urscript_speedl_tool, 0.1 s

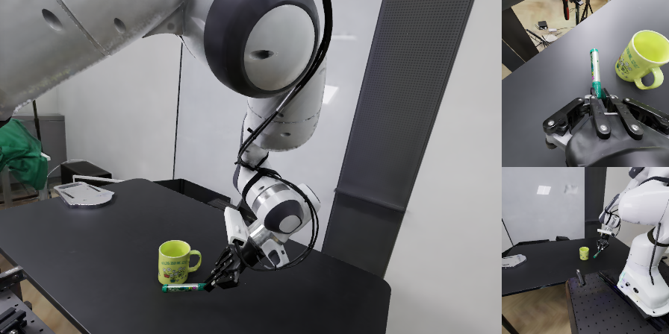R -39 486 571, -64 76 -10, -17 -2 99, 17. Camera 556, 4 28 96, 99 -14 0

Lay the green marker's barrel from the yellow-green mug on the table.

speedl(in_tool([-0.037, 0.001, 0.047, 0.02, -0.02, 0.01]), a=5)
rq_move(254)
